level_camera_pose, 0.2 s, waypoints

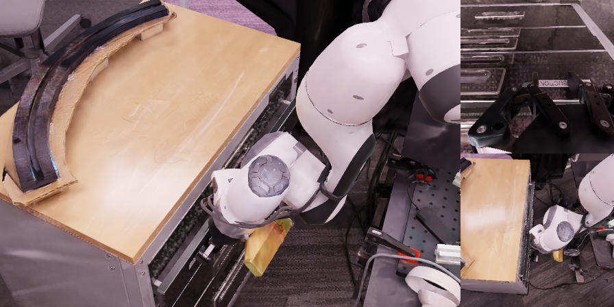R -43 987 682, -31 92 24, -52 5 -85, 44. Camera 827, 0 72 69, 100 0 0
R489747421469592524448505415044

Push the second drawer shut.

R481748424468591526450507414044
